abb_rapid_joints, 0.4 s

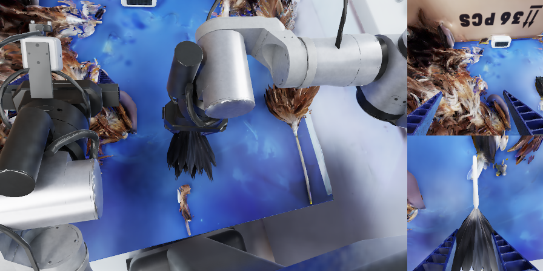R joints -80 -26 73 -90 -76 84 7, 313 8 75, 0 0 -100, -26 -96 0, 53. L joints -8 9 7 -138 15 84 92, 437 215 185, 80 -14 -59, -16 -99 1, 103. Camera 182 160 711, 17 -27 -95, -26 -94 22
T_ROB_R: MoveAbsJ [-80.3,-26.2,72.7,-90.2,-75.8,84.2,6.5], vmax, fine, tool0;
T_ROB_R: g_MoveTo 53.3;
T_ROB_L: MoveAbsJ [-8.1,8.8,7.3,-137.6,15.2,83.7,92.2], vmax, fine, tool0;
T_ROB_L: g_MoveTo 103.4;

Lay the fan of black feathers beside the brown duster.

T_ROB_R: MoveAbsJ [-82.5,-25.1,74.8,-88.8,-77.3,84.2,-20.8], vmax, fine, tool0;
T_ROB_R: g_MoveTo 12.9;
